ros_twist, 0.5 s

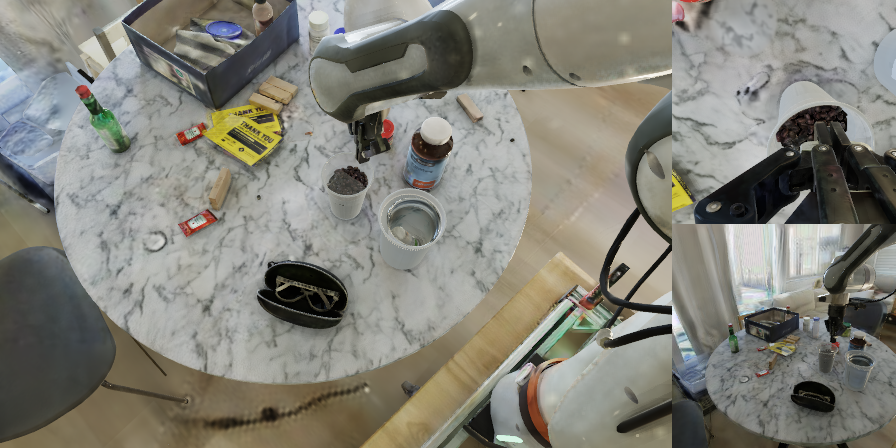R 500 -67 156, -7 8 -99, -96 28 9, 7. Camera 163 288 844, 34 -29 -89, -65 -76 0

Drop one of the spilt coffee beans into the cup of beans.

twist: {linear: {x: -0.001, y: 0.008, z: -0.014}, angular: {x: 0.00, y: 0.00, z: 0.00}}
gripper: {position: 0.000}
